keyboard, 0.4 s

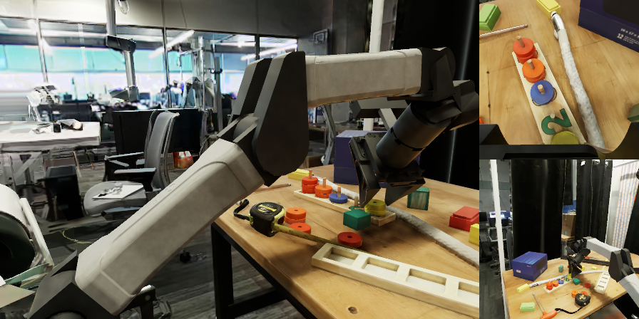R 245 197 544, -13 70 70, 99 1 17, 48. Camera 234, 0 20 98, 100 2 0

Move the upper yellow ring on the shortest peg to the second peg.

> x30
